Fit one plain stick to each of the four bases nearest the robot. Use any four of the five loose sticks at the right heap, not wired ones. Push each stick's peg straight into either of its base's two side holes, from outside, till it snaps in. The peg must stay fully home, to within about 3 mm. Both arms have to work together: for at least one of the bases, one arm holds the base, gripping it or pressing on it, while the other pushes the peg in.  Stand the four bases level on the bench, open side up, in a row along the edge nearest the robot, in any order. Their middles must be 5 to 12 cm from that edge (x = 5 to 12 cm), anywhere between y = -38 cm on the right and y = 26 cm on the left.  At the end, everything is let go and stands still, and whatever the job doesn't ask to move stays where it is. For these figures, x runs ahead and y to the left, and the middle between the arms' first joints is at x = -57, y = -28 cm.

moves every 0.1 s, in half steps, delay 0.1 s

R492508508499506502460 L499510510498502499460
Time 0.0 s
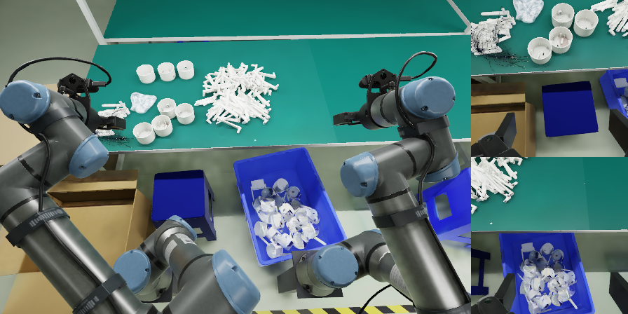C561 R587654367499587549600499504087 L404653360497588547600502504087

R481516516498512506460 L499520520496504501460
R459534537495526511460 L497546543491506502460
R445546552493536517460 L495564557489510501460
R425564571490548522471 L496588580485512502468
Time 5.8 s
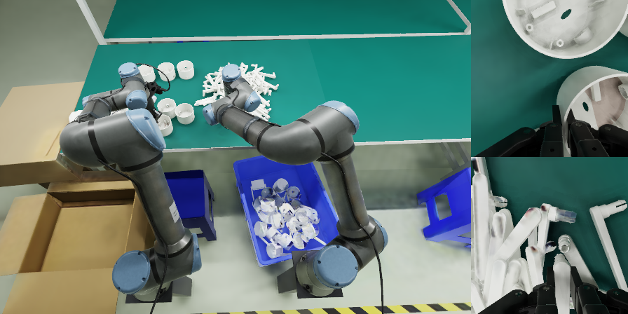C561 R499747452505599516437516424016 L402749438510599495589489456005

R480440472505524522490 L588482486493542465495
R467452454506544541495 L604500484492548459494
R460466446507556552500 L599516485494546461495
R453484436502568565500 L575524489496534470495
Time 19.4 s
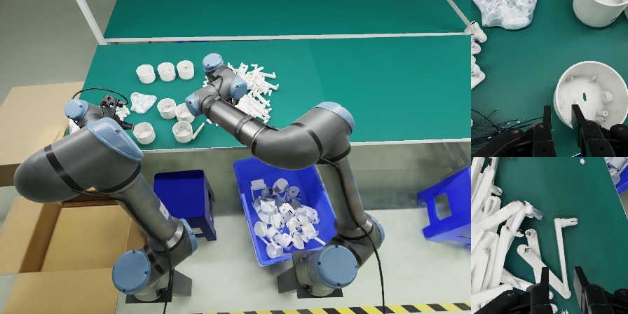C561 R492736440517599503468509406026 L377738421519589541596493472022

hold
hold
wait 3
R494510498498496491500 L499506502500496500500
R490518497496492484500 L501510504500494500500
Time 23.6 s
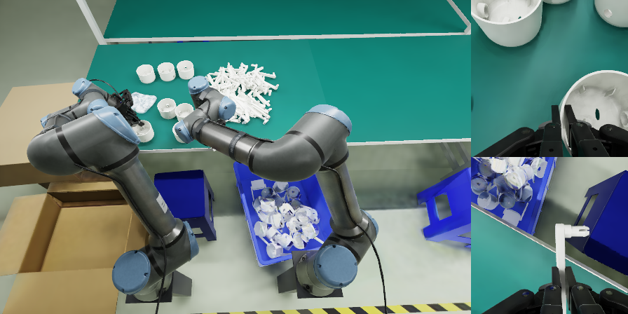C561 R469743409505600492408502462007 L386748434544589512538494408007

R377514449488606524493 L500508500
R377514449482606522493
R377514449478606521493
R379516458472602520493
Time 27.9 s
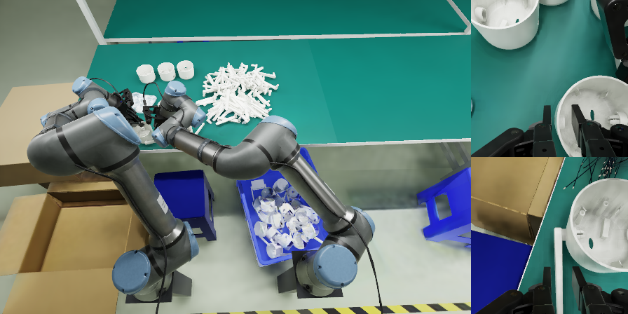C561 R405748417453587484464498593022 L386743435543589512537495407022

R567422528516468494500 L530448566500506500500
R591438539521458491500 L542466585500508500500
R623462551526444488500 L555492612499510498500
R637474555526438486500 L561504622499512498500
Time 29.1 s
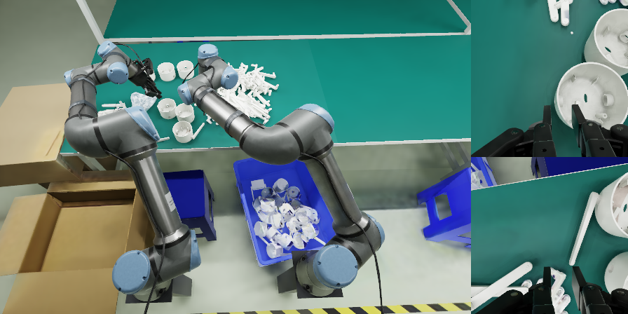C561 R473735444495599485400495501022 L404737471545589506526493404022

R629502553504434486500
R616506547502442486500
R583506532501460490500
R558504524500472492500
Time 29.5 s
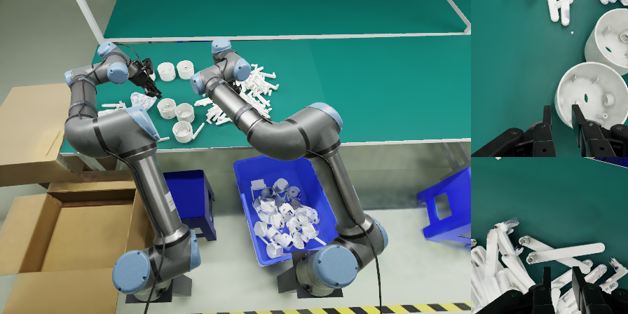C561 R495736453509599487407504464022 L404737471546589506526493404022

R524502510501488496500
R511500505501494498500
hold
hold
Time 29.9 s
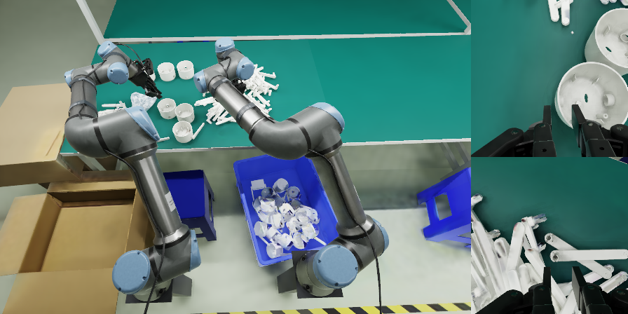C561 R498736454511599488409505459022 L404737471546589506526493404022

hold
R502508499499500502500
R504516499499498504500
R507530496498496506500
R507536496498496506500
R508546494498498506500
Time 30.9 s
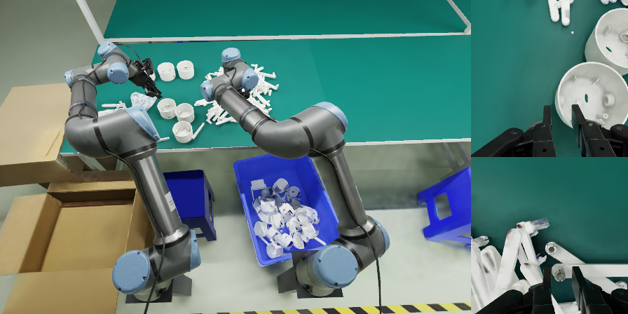C561 R500748452506599487410500457022 L404737471546589506526493404022

R501516498
R500510500
R500506500
hold
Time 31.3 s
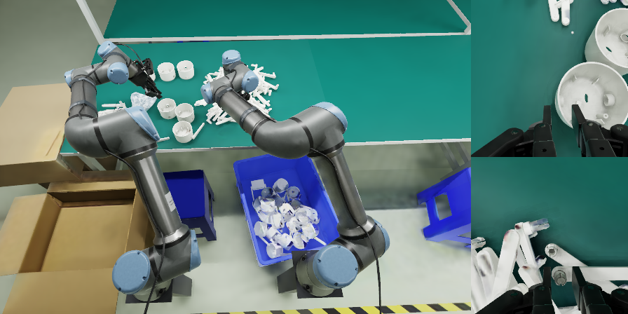C561 R500750452506599487410500457022 L404737471546589506526493404022

hold
hold
R500502500500500500478
R500500500500500500478
R500500500500500500479
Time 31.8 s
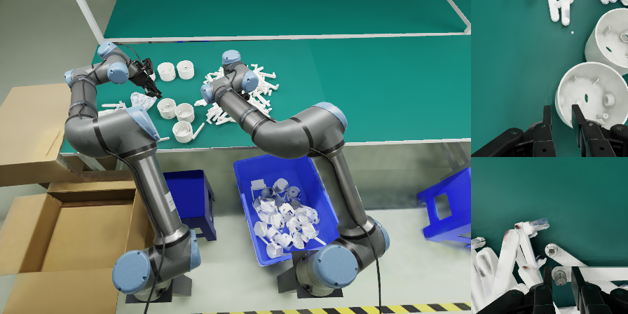C561 R500750452506599487410500457011 L404737471546589506526493404022

R500500500500500500489
R500498500500500500489
R500496500500500500489
R501478498
R501460498504500501490
R501448490518506501490
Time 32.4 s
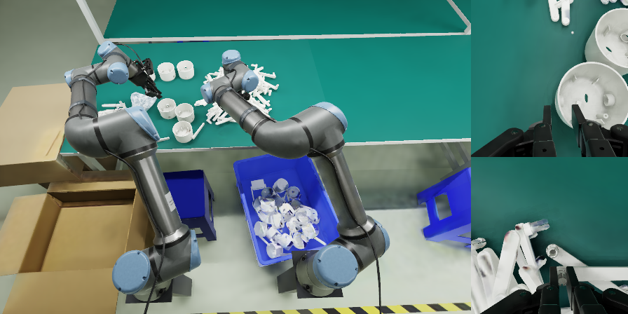C561 R500747452506599487410500457011 L404737471546589506526493404022

R501448482533510500490
R501466465555520502490
R503480457571524504490
R506500446589530509490
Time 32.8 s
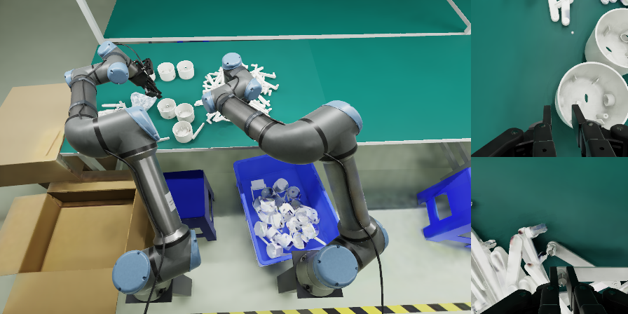C561 R501742447505598517406510468011 L404737471546589506526493404022

R505506443594530510490
R506514439597530517490
R505514441592526520490
R504508460560516516490
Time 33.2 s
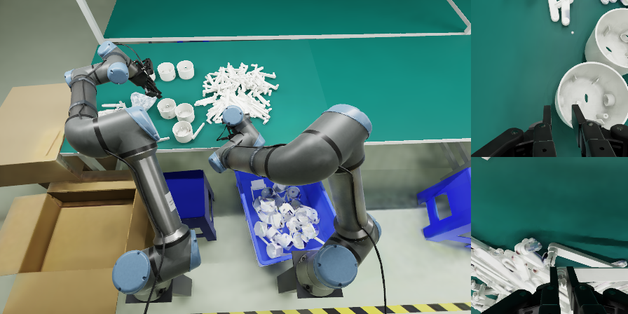C561 R501743437505573569401512494010 L404737471546589506526493404022

R503524466550512515490
R502534469550510515490
R503554466548508515490
R504554476533506509490
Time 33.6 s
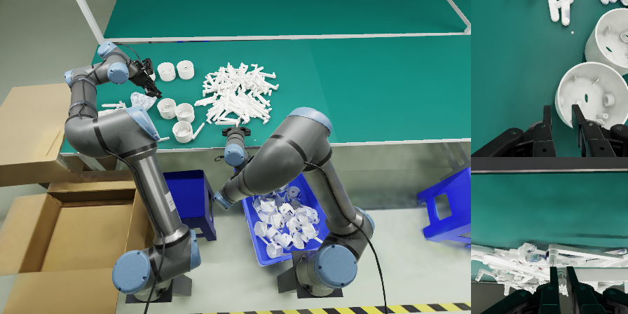C561 R502749431504547588400503503010 L404737471546589506526493404022

R501542490514502504490
R499530496
R498512499
R500506500
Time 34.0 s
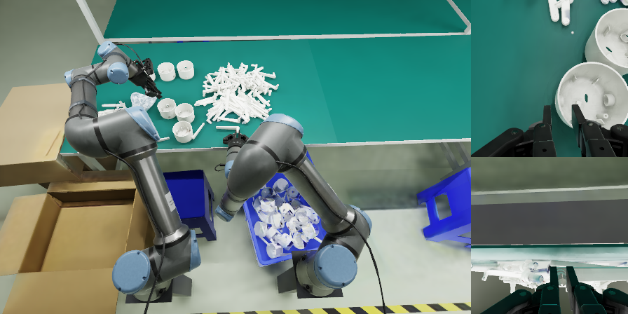C561 R502756430505541591400501505010 L404737471546589506526493404022

hold
hold
R498498499500500500514
R498498499500500500512
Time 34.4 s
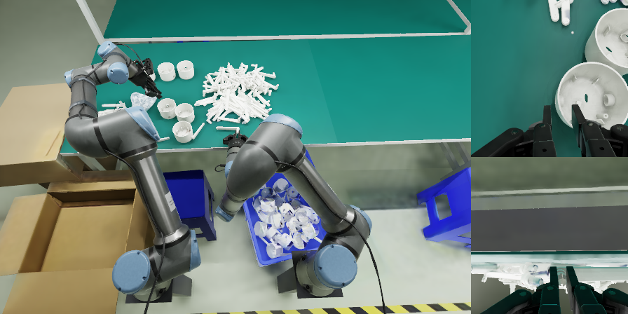C561 R502756430505541591400501504010 L404737471546589506526493404022

R500498500500500500512
hold
R498488491498500499500
R496480484497500495500
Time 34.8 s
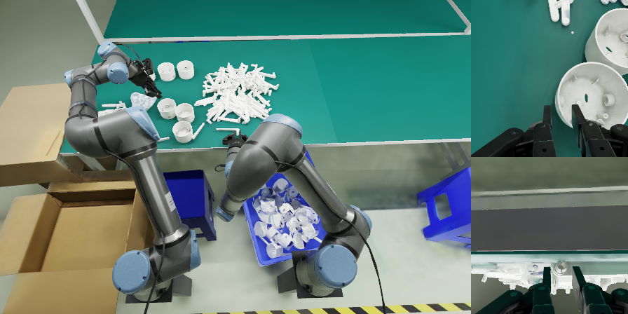C561 R502755430505542591400501505022 L404737471546589506526493404022

R491472481486496482500
R486470482480492468500
R479470492464484449500
R473476499455478436500
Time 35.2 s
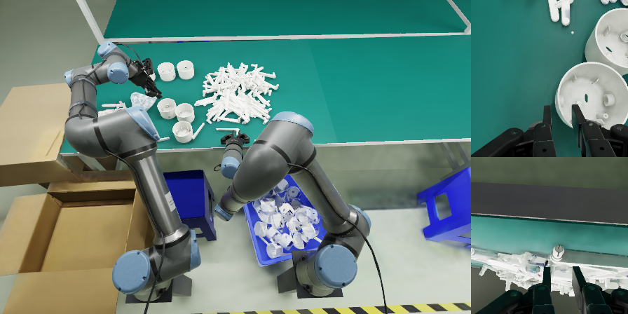C561 R500750426509551585402520499022 L404737471546589506526493404022

R470478511444472429500
R470482513440468428500
R469482517435462431500
R469482517432458437500
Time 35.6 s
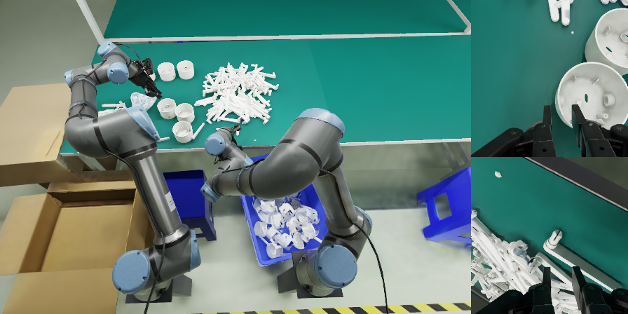C561 R494747428523573565423554466022 L404737471546589506526493404022

R469482517428454444500
R469482515426452450500
R470486513424448457500
R469486515423446463500
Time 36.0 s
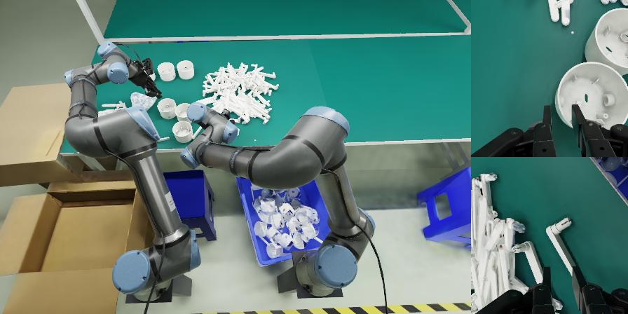C561 R488743431535587536459548423022 L404737471546589506526493404022

R472488513427450470500
R474490512434456476500
R484494506454468486500
R490498506467478491500
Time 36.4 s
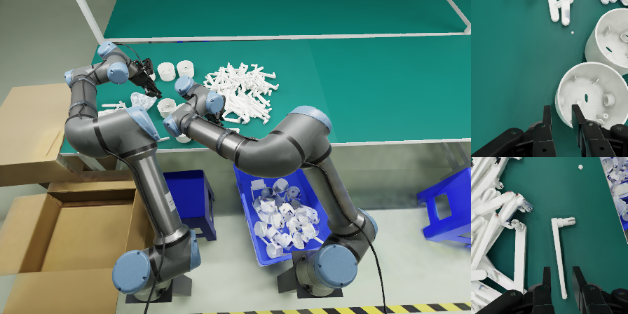C561 R483741433542590509490515402022 L404737471546589506526493404022

R498502501485490496500
R499502502492496498500
hold
hold
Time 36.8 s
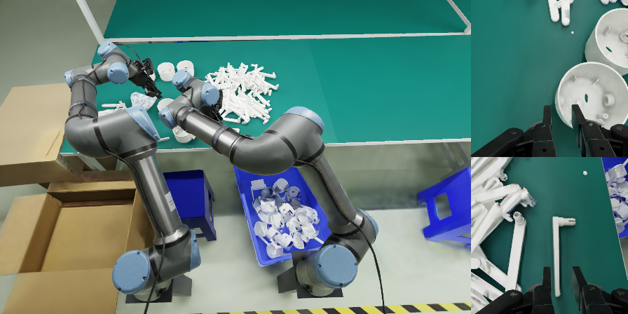C561 R483741434543590505495508400022 L404737471546589506526493404022

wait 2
R506510502 L502504499
R510518503501500502500 L504510499
R518536503 L512522501
R526546503501500504500 L516530502
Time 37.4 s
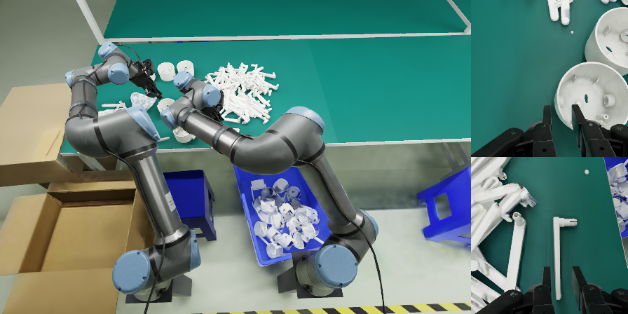C561 R485744434542590506495509400022 L405739471545589506526493404022

R530554506501500504500 L522542502
R531558506500500506500 L522544502
R524550504 L520540503
R520540503 L518534503
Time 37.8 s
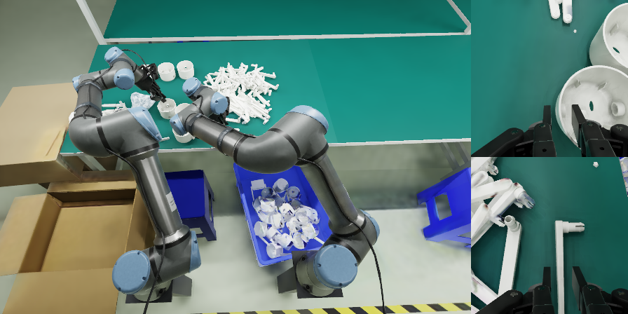C561 R490754435540592506495509401022 L408746472545589506526493404022

R510524501 L512522501
R508518500 L508516500
R504510499 L502506501
R502506501 L502504501
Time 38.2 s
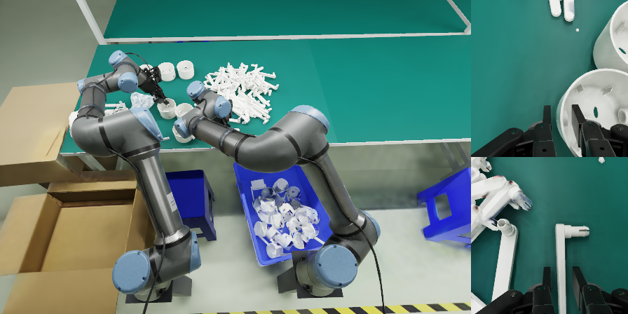C561 R491757435539592506495509401022 L410749472545589506526493404022

hold
hold
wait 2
R500500500500500500477 L500500500500500500478
R500500500500500500477 L500500500500500500478
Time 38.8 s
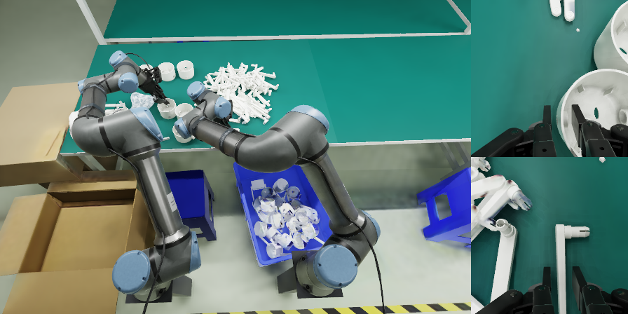C561 R491757435539592506495509401021 L410749472545589506526493404021

R500500500500500500478 L500500500500500500479
R500500500500500500493 L500500500500500500493
R500496500500500500493 L500494500500500500493
R500492500500500500493 L500490500500500500493
R500478500502504501493 L500462500
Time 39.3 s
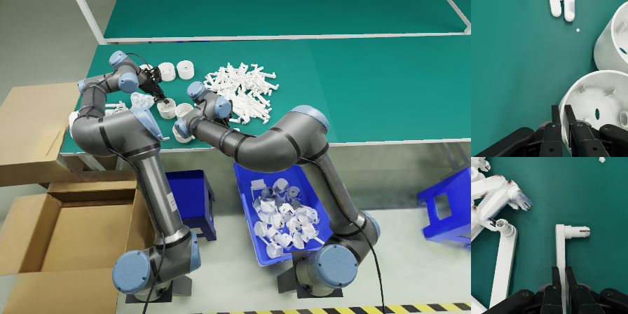C561 R491757435540592506495508400007 L410749472546589506526493404007

R500464500501508502493 L499434502
R503458497504526509493 L499392502
R504462493504542516493 L499370502
R507478487507568520493 L507364489500496500493
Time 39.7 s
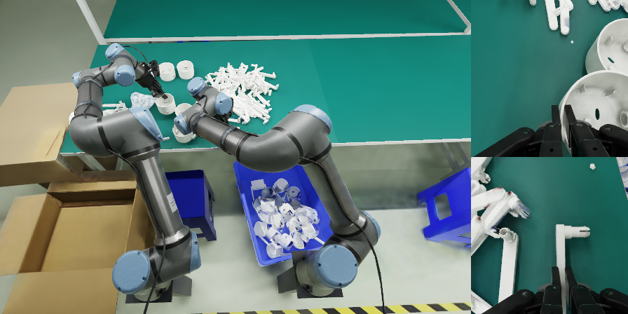C561 R492752434536593502481510402007 L410734472546589506526493404007

R508490484504582524493 L514374477500492500493
R509502482502594525493 L533406447500482500493
R509504482500598525493 L544432427502476501493
R509506482495600519493 L567466402502466501493
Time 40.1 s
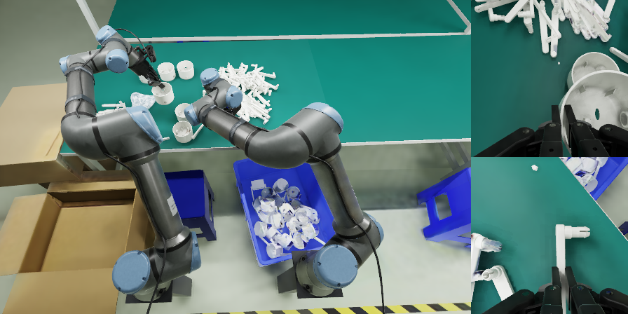C561 R494752431519597488431505428007 L415716464545589510535493407007

R511506482490600516493 L578480394502460501493
R511508482483600510493 L594494394500456500493
R509510480479600509493 L598496404500456500493
R509510480474598505493 L603518424500460500493
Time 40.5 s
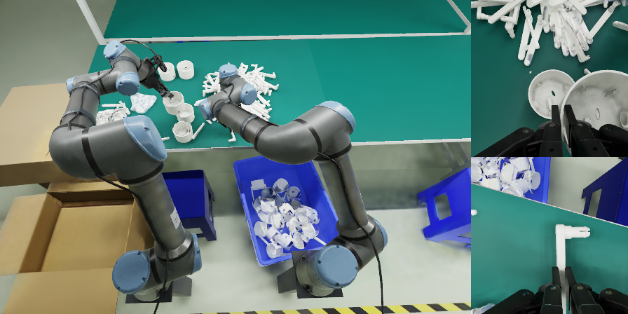C561 R495753428499596473401494484007 L431714445541589521558493419007

R509510480470598503493 L600536435500462500493
R510506486469586500493 L594570459500466500493
R508508484469576498493 L589588470502470501493
R507506489478552498493 L581608482502474501493
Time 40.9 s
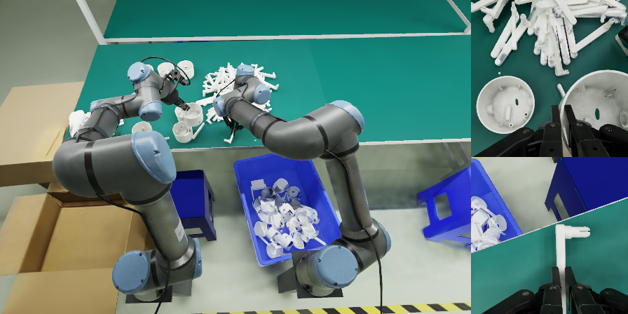C561 R497754425479590462408496540007 L448725436535589530575493434007

R504506491484538498493 L577614483500478500493
R501504496492516500493 L561602489498482499493
R501502498496508501493 L548586492500486500493
L526556495500492500493
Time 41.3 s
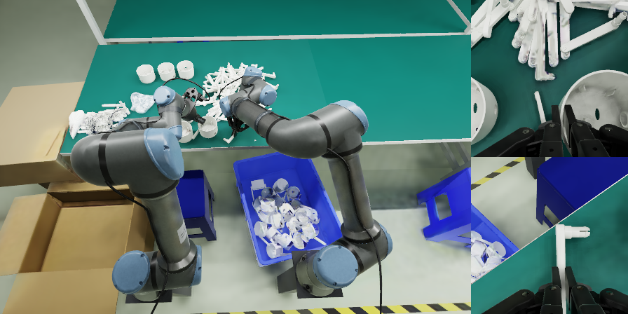C561 R498755424474587459416500554007 L460744434531589534582493443007

L516538496
L504514499
L502506501
hold
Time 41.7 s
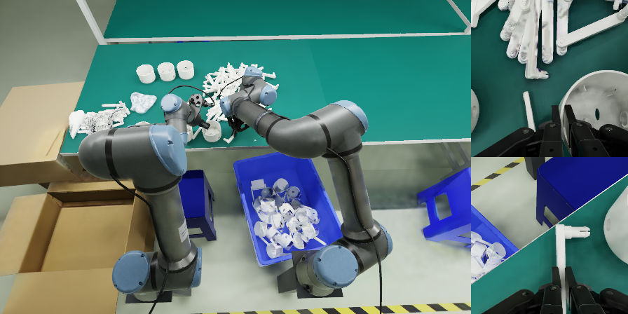C561 R498755424473587459416500555007 L462749433530589534583493445007

hold
R494500498
R490502497500504500493 L500500500501498502493
R482502499502506501493
R477502500502508501493 L502502501501500502493
R476498506
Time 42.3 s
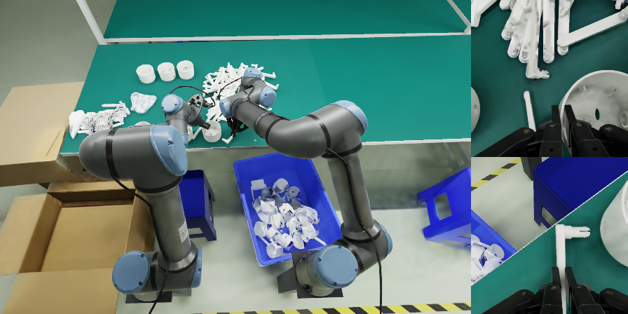C561 R495756424472588461418499558007 L462749433529589535583494445007

R479498509 L502502501499502502493
R480498511
R481502509
R480502511
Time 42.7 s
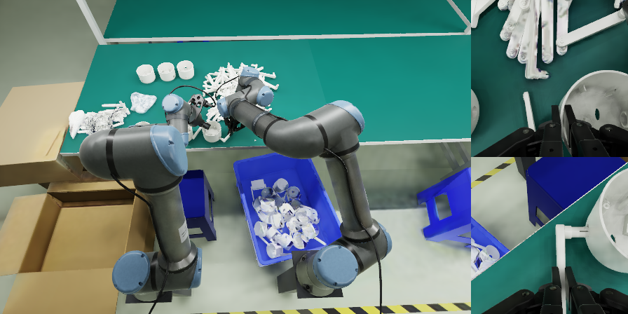C561 R492755426471588461419499558007 L463749434529589535583495444007

R480502511
R483500510
R485500509
R488500507
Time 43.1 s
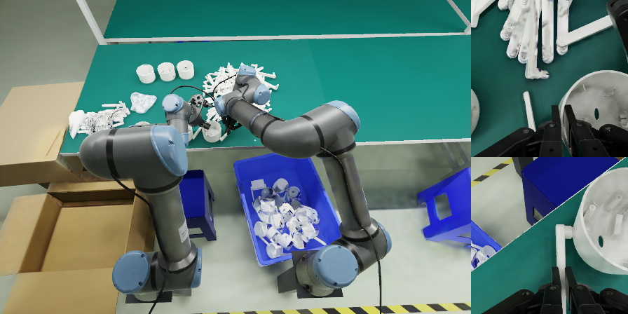C561 R489755428471588461419499558007 L462749434529589535583495444007

R490500506
R495500503
R496500501
hold
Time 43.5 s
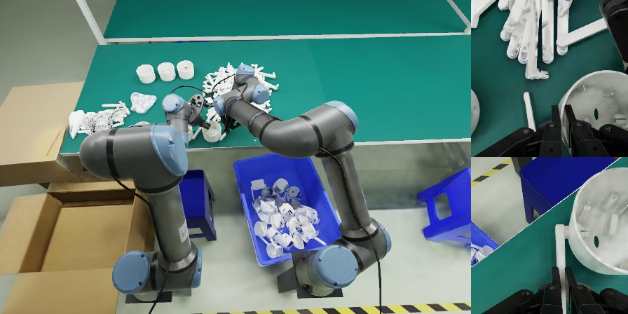C561 R488755428471588461419499558007 L463749434529589535583495444007

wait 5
R498500501499500502514 L501500498500500500515
R498500501499500502511 L501500498500500500515
R496496501500500500511 L501496498500500500515
R498494499 L498492499500500500505
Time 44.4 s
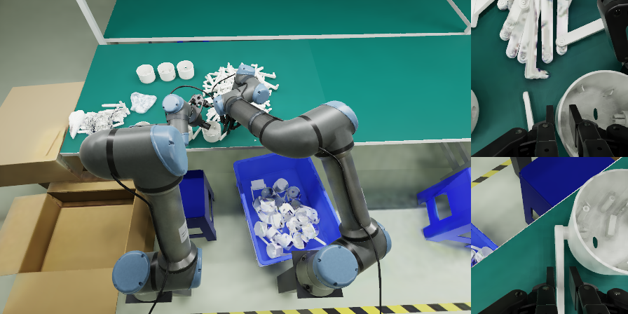C561 R488755428471587461419499558018 L463749433529589535583495444022

R499476502502496501500 L498470501
R499458504505492503500 L495452503
R500444516514472508500 L477436517495500505500
R500442523524458510500 L460436527490500508500
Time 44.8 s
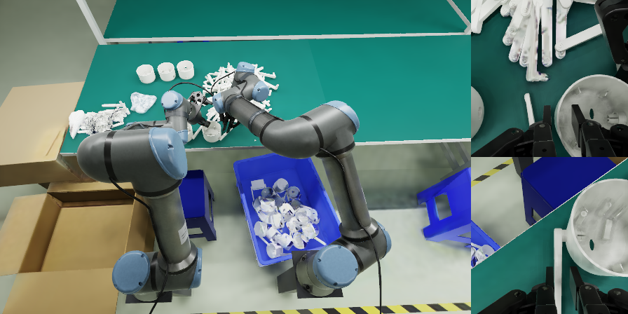C561 R488750429472588462416496554018 L462742434528590534583495444022

R499452535535432515500 L429452551480500513500
R499462541541418519500 L408472565475500516500
R499472549545404518500 L385496581468502520500
R499476551545400516500 L377508583463502523500
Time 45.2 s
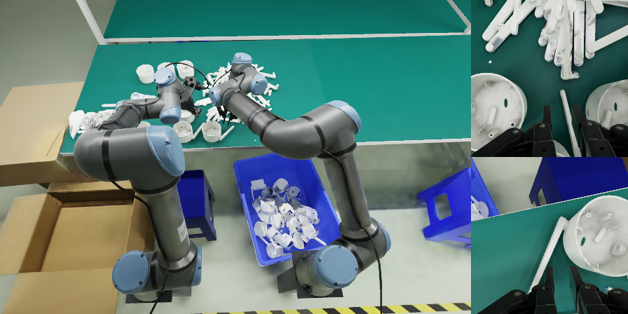C561 R488743436478593472402479505018 L447736445519596520583494445022

R497478551544398514500 L384512579465502522500
R497476551541396511500 L399512570468500519500
R497476549538396504500 L429508550478500513500
R499478549537396501500 L450506534485500509500
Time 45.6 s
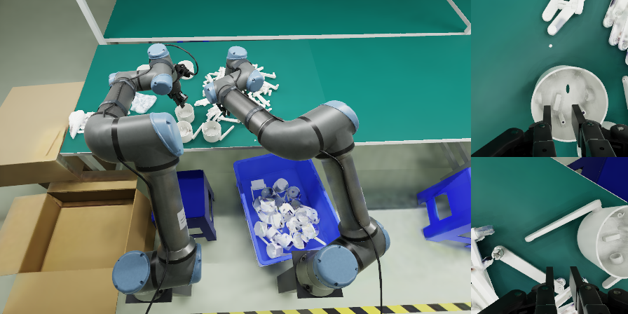C561 R488739446486598486423480439018 L428738458508600499584493446022

R499480551534394497500 L476504512493500504500
R499482551533394494500 L488502505
R499482549530394489500
R499482549528394487500
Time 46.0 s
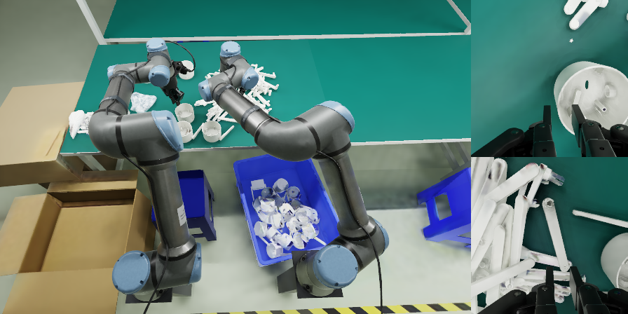C561 R488735455494600500478499402018 L425738460506600496584493446022

R499480549525394482500
R499482549525394478500
R499482549522394473500
R499482551518394470500
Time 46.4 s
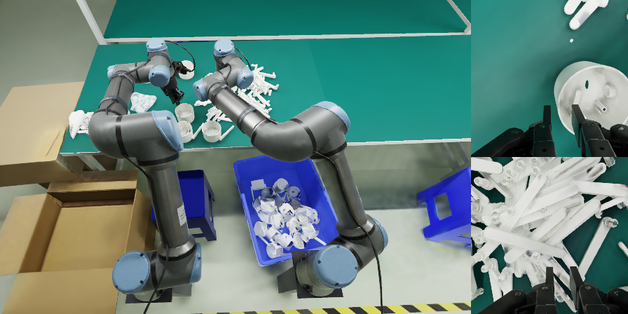C561 R488731464502599515545512412018 L425738460506600496584493446022

R497480551515396465500
R499480549514396462500
R498482545512408464500
R500486539509418467500
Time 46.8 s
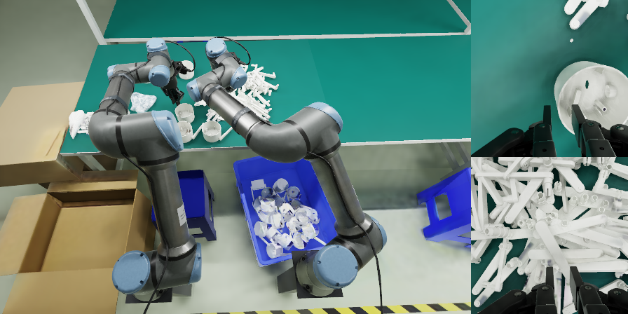C561 R489728473510595528591502459018 L425738460506600496584493446022

R497490528506444477500
R497494518505460483500
R498498508502482492500
R499500504501492496500
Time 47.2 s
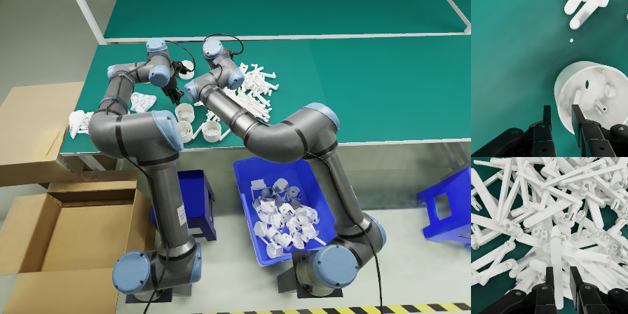C561 R488726477513593535599492486018 L425738460506600496584493446022

hold
hold
R501510504498500499507 L500506500
R502520509496500499507 L500510500
R504538516494498498506 L500524500
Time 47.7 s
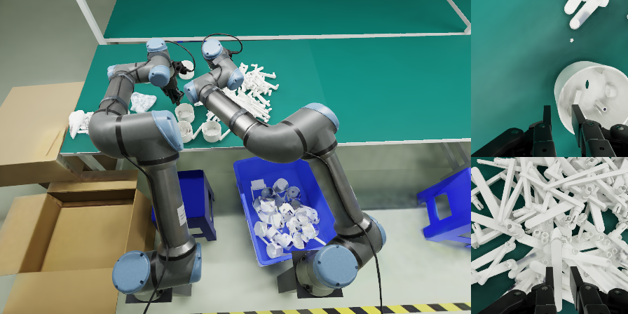C561 R488727478513593534599491486025 L425739460506600496584493446022

R507552520494498498500 L501532498
R508564525494498498500 L502542499
R508568525 L502544499
R507558520496500499500 L502540499
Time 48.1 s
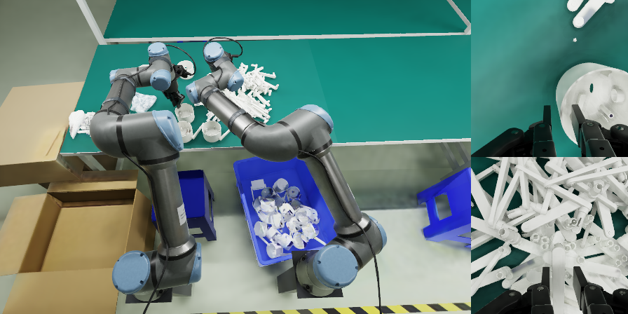C561 R489738482514594531599490488024 L425746460506600496584493446022

R506546516 L505534497
R504526509 L504522499
R505518505 L504516499
R501508502 L502506501
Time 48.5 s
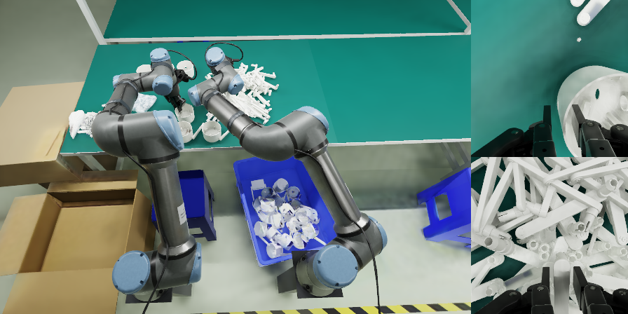C561 R490744484514594530599490488024 L426750460506600496584493446022

R502506501
hold
hold
hold
R500502500498500499475 L501500498502500501478
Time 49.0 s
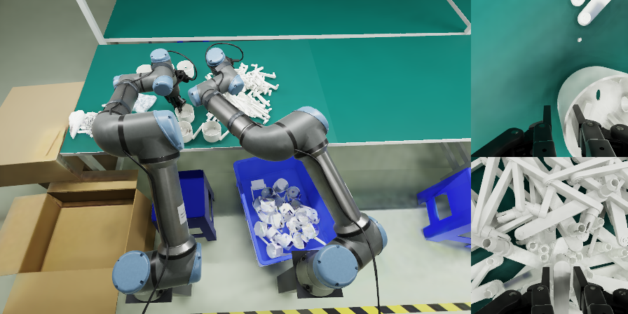C561 R490744484514594530599490488024 L426750460506600496584493446022

R500502500496500499475 L501500498502500501478
R500502500498500499477 L501500498500500500479
R502502501500500500484 L499496502500500500494
R501496498500500500484 L502494501500500500495
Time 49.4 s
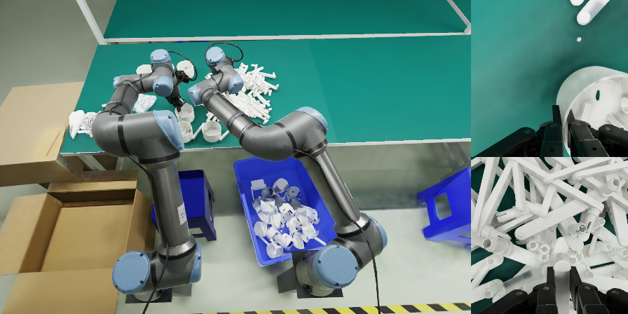C561 R490744484514595529599489488016 L426750460506600496584493446005

R499490496498500499484 L505492497500500500495
R499472489 L520470493499502498495
R498454483500498500490 L534450488497502495495
R513444466504486501490 L563426479494504492495
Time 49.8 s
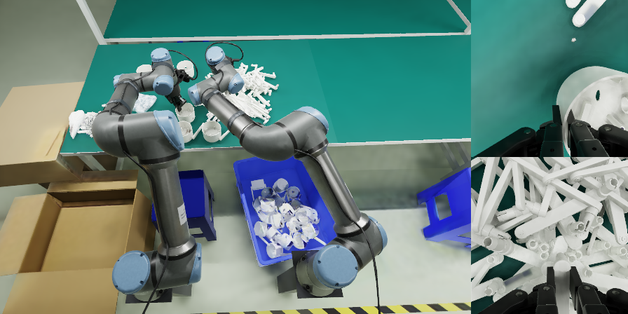C561 R490741483514595529599489488016 L429746458507600495583492445005

R531448452508474502490 L579414473492506492495
R563468432511456505490 L602416467490508489495
R586482423515446506490 L611428463491508487495
R603502407519436505490 L625454458490510485495
